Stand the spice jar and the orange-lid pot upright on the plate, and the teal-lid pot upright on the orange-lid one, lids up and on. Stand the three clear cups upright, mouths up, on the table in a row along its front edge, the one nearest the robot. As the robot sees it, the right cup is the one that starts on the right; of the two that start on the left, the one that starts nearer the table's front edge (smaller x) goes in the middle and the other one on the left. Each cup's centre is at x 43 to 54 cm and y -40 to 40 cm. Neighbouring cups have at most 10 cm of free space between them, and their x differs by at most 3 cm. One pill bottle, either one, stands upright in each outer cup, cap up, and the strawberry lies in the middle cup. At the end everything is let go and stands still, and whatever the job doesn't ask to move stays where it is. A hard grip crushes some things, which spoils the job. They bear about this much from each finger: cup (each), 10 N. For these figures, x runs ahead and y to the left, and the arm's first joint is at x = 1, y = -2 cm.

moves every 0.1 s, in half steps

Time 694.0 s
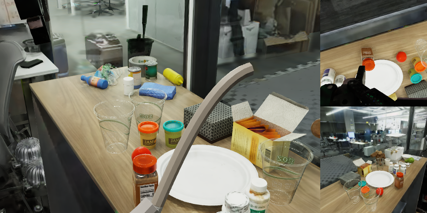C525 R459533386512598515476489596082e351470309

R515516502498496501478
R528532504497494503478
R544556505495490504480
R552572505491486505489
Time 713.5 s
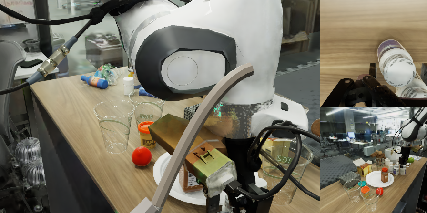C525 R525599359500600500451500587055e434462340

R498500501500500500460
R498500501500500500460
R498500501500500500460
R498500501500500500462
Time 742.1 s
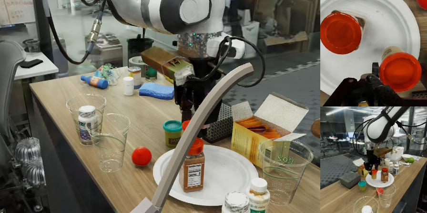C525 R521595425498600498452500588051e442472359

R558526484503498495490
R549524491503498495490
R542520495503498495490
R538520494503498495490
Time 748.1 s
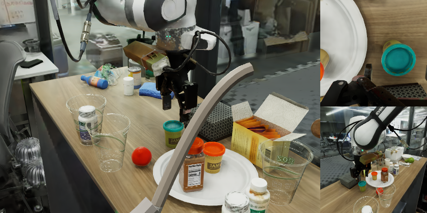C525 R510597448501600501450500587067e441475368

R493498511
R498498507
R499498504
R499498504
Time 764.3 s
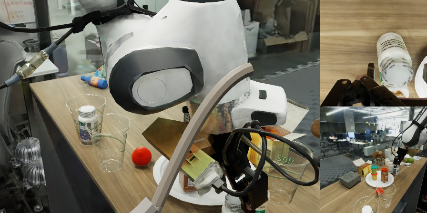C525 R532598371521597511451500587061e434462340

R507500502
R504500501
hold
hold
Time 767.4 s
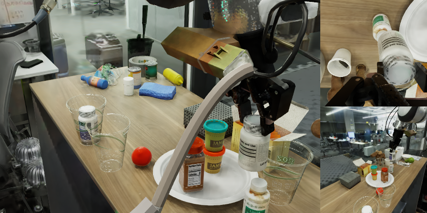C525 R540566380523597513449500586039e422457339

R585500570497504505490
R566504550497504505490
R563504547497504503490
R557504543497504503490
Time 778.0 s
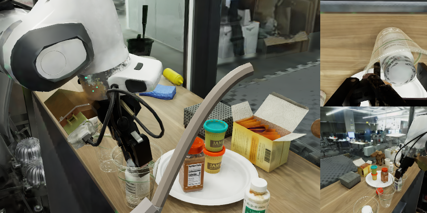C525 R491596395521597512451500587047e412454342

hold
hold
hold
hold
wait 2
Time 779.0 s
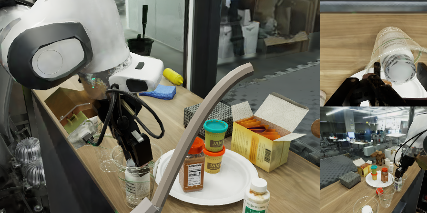C525 R491595395520597513452499587047e410454342

R496418508493512517500
R498404526491520526500
R499396544491524530500
R500410565489528533500
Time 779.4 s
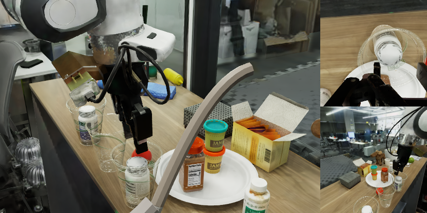C525 R490583398509599507459497591047e403453341

R499428578490530535500
R501460590491532537500
R505488595491532537500
R511520595491532538500
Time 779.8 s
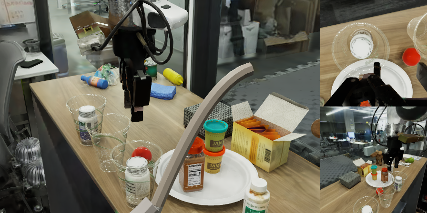C525 R488575409493600503472495596047e409454344

R514542592489532539500
R517564581487532540500
R518576572487532538500
R517580555486532536500
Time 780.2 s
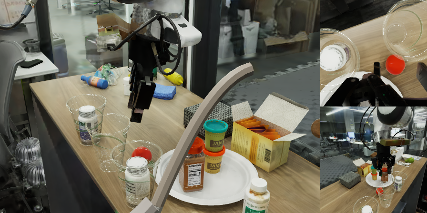C525 R488583421475597502486494599047e426460349

R519576540485528532500
R518566530485524526500
R518544517486518517500
R516534512489514512500
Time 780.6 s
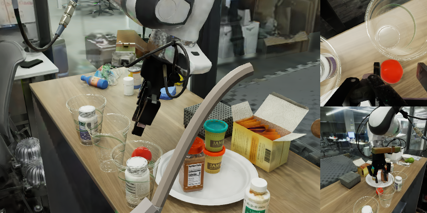C525 R488592426463593502495495600047e439467352

R513528507490510507500
R511526503491510505500
R509524501490508503500
R509524501490508503500
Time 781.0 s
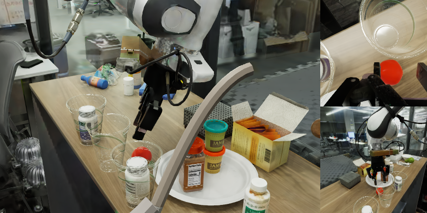C525 R488595427460592503497496600047e443470354

R511524501490508501500
R511524501490508501500
R513524500490508501500
R514520498492508500500
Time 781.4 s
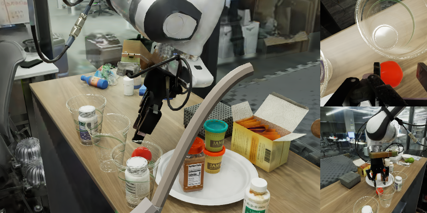C525 R488598427459591502498496600047e444471354

R514516498491508499500
R513512496491506499500
R513508496491506499500
R513508496491506499500
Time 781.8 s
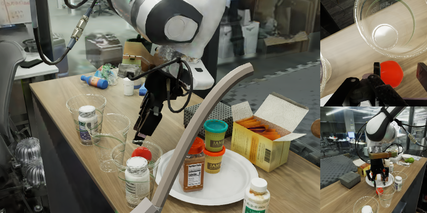C525 R488599428458591503499497600047e445472355

R513508496491506499500
R509506495493504498500
R507504496493502498500
R505502494
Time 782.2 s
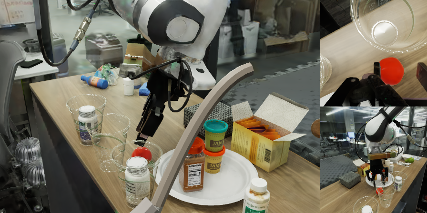C525 R490599428459591501501499600047e445473356

R502500493
R501500496
hold
hold
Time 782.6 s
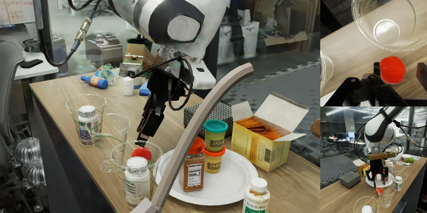C525 R490599427459591500501500600047e445473356

hold
hold
R499516498500500500516
R499528498500500500516
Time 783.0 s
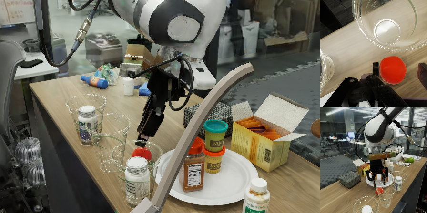C525 R490600427459591500501501600053e446473356

R499534498500500500513
R501538502502500499506
R504536505
R504532507
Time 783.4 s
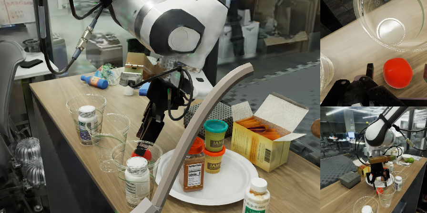C525 R489605426458591499501502600063e447475357

R504528507
R506524506
R506524506
R506524506
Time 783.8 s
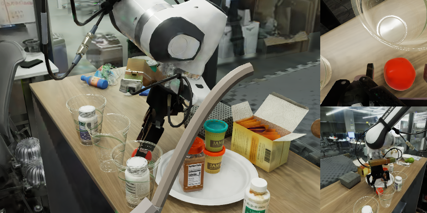C525 R489608426458591499501502600063e449476357

R506518506
R506514506
R506508506
R506506506
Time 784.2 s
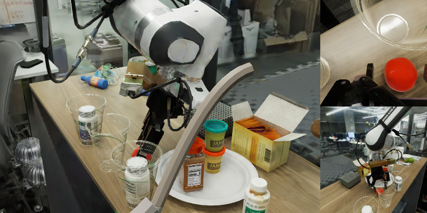C525 R489609426458591499501502600063e449477358

R506504506
R506504506
R504504505
R503504501
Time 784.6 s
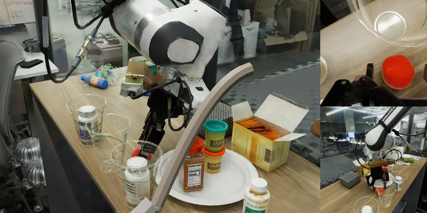C525 R490609427459591500501501600063e449477358

hold
hold
hold
hold
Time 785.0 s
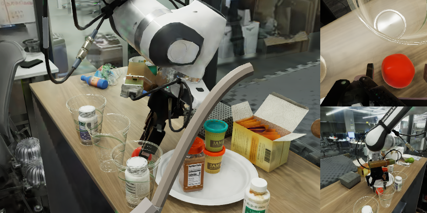C525 R490610427459591500501500600063e449477358

hold
hold
R497500499500500500460
R497500499500500500460
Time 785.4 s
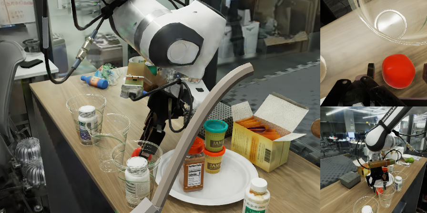C525 R490610427459591500501500600056e449477358

R498498501500500500460
R498498501500500500460
R498498501500500500460
R498498501500500500460
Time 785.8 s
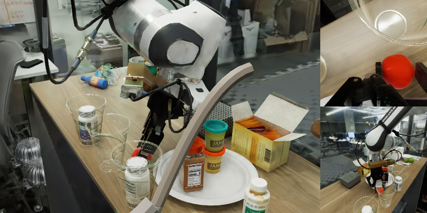C525 R490610427459591500501500600043e449477358

R498498501500500500460
R498498501500500500460
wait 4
R500478500
R500458500
R499434498
R495416497
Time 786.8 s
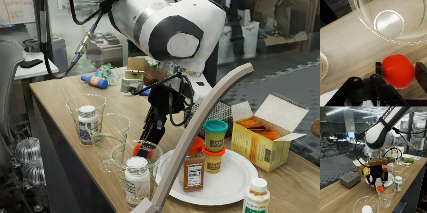C525 R491606427461592500500500600043e447475357

R491392499499498498490
R489374499501496496490
R480370498503490482490
R471374494504482472490
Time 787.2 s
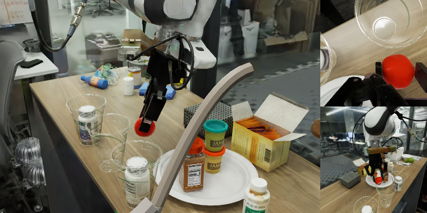C525 R491589428467594499496499600043e438468355

R450392487504478465490
R436410482504476461490
R427442475503476461490
R428468470501478464490
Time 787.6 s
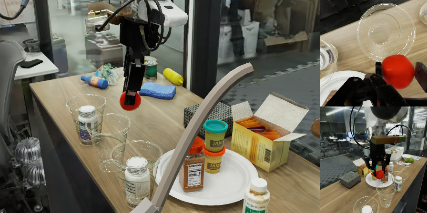C525 R484577429482598500486497599043e422459351

R436486470501482468490
R460494473500488479490
R472502477500492485490
R480504483501494489490
